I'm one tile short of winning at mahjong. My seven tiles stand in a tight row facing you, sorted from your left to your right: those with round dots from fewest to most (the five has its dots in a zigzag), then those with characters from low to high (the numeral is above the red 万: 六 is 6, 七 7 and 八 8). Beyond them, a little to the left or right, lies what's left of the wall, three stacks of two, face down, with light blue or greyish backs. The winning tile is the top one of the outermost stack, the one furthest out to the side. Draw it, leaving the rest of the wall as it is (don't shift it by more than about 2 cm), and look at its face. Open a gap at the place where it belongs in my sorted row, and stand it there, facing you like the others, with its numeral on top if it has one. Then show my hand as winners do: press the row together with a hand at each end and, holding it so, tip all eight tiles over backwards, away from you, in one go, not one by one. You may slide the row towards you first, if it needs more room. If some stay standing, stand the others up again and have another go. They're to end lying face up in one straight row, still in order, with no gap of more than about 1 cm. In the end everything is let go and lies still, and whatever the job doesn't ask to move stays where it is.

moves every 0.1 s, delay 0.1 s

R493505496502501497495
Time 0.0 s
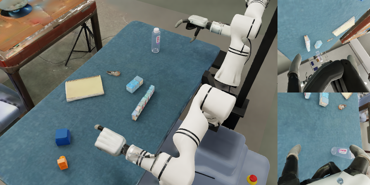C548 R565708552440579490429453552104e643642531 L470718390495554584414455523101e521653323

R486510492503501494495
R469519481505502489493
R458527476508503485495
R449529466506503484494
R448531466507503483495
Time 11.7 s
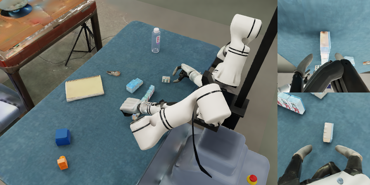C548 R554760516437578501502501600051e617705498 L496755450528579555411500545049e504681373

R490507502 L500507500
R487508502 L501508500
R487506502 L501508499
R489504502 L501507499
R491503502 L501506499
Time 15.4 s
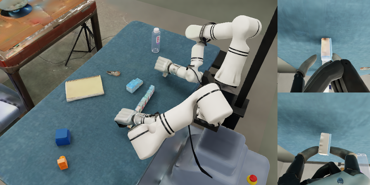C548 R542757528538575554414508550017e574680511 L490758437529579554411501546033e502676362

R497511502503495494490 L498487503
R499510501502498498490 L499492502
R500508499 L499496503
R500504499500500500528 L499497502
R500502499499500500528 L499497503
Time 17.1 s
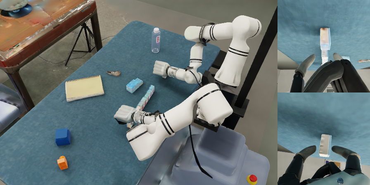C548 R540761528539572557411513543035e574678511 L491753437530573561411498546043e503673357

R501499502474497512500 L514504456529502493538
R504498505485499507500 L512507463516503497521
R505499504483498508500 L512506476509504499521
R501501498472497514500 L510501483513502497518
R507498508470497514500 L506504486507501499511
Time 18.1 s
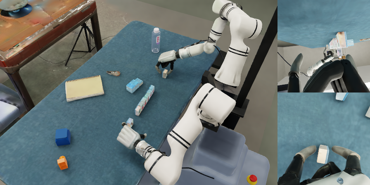C548 R540760527493595471404501528035e610659536 L496754420537541583412488546094e516676337

R501502502495498502469
R503503503500499500469
R501501500500500500488
R501501499500500500494
R501501499500500500494
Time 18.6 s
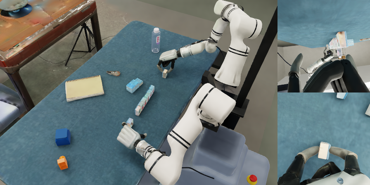C548 R540760529490593465403500526018e612660536 L496754420537541583412488545094e517676337

R501501499500500499494
hold
hold
hold
hold
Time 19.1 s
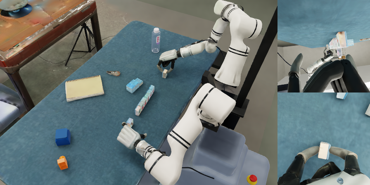C548 R540760529490593466403500526018e612660536 L496754420537541583412488545094e517676337

R500495498500500501490
R498489496500500502490
R490475486502500509490
R482463477504501515490
R476465464502502515490
R472472457501502513490
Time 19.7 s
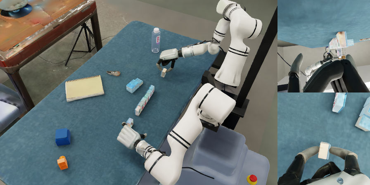C548 R537751521480593470404487525018e614661536 L496754420537541583412488545094e517676337

R469483449499501508490
R467492448498501504490
R465495445498500502490
R466495445
R466495445497501502490
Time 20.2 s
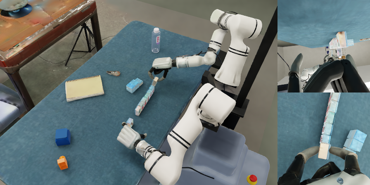C548 R523747496473592472405480524018e607674530 L496754420537541583412488545094e517676337

R466495445498501502490
R466496446
R467496446
R468497448
R468497448
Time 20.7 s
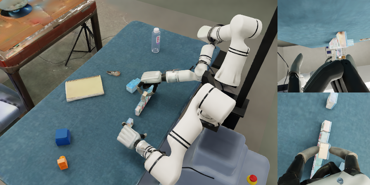C548 R507746468472592471405479524018e591688515 L496754420537541583412488545095e517676337

R471499454
R474500459
R483507475498501497490e473496474
R490513485497501494490e475490485
R493517499499501493490
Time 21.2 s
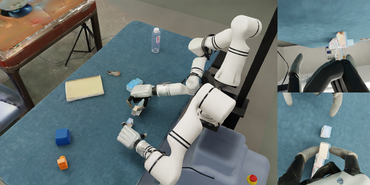C548 R496749448475592468405483525018e578693498 L496754420537541583412488545095e517676337

R496520501498501492490
R498521502498501491490
R498519502498501492490e484487496
R498513502498501494490e483485497
R497508505501500497490
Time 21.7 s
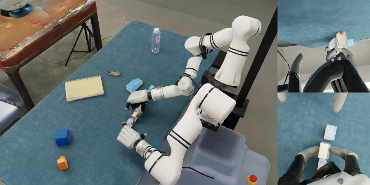C548 R495759447489593464403498526018e572689495 L496754420537541583412488545095e517676337

R497503504
R498501503
R499500502
R499499502
R499499502
R499499502
R499500502
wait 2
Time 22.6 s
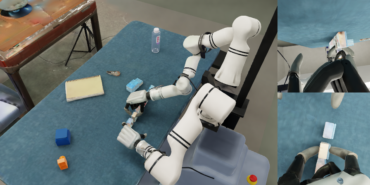C548 R495761448491593465403500526018e570688495 L496754420537541583412488545095e517676337

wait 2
R500500500500500500526
R500500500500500500526
R500500500500500500515
R500500500500500500505
hold
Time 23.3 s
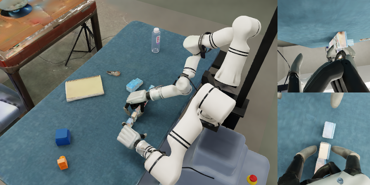C548 R495761448491593465403500526032e570688495 L496754420537541583412488545095e517676337

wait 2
R500494500501500502500
R500488500501500504500
R506482505501501507507
R510479512501501509507e500493512
R522487527498502508515e507492525
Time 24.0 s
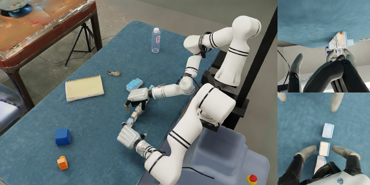C548 R496755449483592465404492527035e572688498 L496754420537541583412488545095e517676337

R532495539496503505513
R539502549495504503519
R540503549494504503515
R542505550494504502520
R542504550493504501516
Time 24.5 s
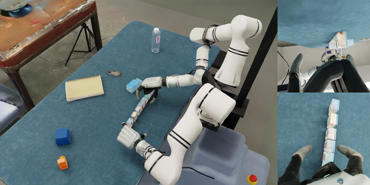C548 R511752468471586457407486534059e583684514 L496754420537541583412488545095e517676337

R542504551493504501521
R542505550494504502515
R542506548495504502519
R541506548495504501514
R531505537497503500512
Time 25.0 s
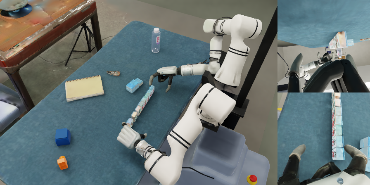C548 R531752492463576447411487543088e601679527 L496754420537541583412488545095e517676337

R522505526499502500508
R510502511500500500505
R505502506
hold
hold
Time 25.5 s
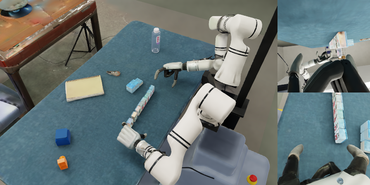C548 R538753501462575446412488546095e608676530 L496754420537541583412488545095e517677337

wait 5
R500505499 L500505500
R500510498 L500510500
R499518494 L503517502
R499522492 L505521504
R499515494 L504514503
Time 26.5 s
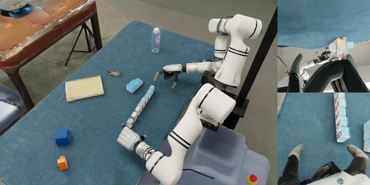C548 R538758500462575446412488545095e607679528 L496759421537541583412488545095e518680339

R497510493 L505509506
R495509491 L505508508
R496507492 L504506507
R496503493 L503503506
R495502493 L503501508
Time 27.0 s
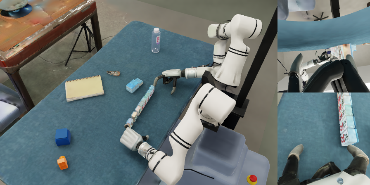C548 R536763496463575446411488545095e607684524 L499764424537541583412488545095e520685342

R496501493 L503500507
R496500494 L502500506
R496499494 L502500507
R495499493 L503500507
R495499493 L503499506
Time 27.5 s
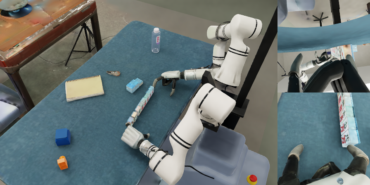C548 R535764493463576446411488545095e606686523 L500764427537541583412488545095e520686343

R496499493 L503499506
R497499495 L502500505
R497499496 L501500503
R498499497 L501500502
R498499497 L501500502
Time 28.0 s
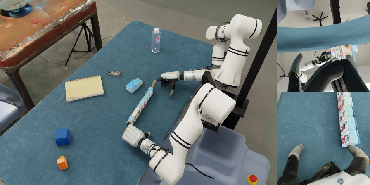C548 R534764492462576447412488545095e605686523 L501764428537541584411488545095e520686343

R498499497 L501500502
R499499497 L501500502
R499499498 L501500502
R499499498
R499499498
R499499498
R499497498497500497500 L501497502499501496500
R498494499495500493500 L500495502497501492500
R496492500494499490500 L499493503495501489500
R496491500493499488500 L498492503494500488500
R495490500493499486500 L497491503493500486500
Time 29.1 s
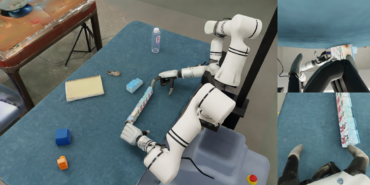C548 R533762492470575442412501547095e601679527 L500762429541541581411500545095e515680343

R494490501492499485500 L497491503493501485500
R493490501492499485500 L495491504492501485500
R493490501492499486500 L495491504492501485500
R493491502492499486500 L494492505493500485500
R492492502493499486500 L494493505493500486500
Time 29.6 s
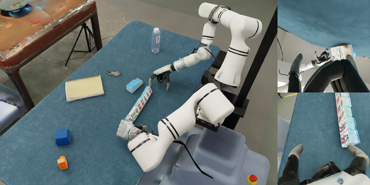C548 R530758494489572432416530545095e591659532 L497758430552539576415529543095e503664347

R491494502493499488500 L494494505494501487500
R491495503494499489500 L493495505494501488500
R492497502495499491500 L494496506495501490500
R492498502495499492500 L494497506496500492500
R492499502496499493500 L495499505497500493500
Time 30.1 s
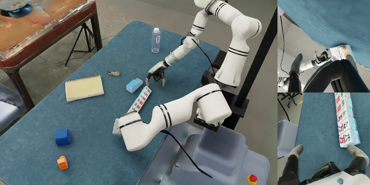C548 R526756495503566425424550540095e582646530 L493756432560535572423550539095e496651356

R493500502497499494500 L496500505497500494500
R494501501497500495500 L497500505498500495500
R494501501497500496500 L498501505499501496500
R495502501498500497500 L498501505499500496500
R496503501 L499501505499500497500
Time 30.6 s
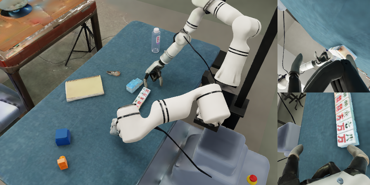C548 R523756497510561422428559537096e578643527 L490757433563534570428559536095e494649361

R497503500498500498500 L499502504
R497502499 L500502504500500498500
R497501499 L500501504
R497501499499501499500 L500501504
R498501499 L501500503
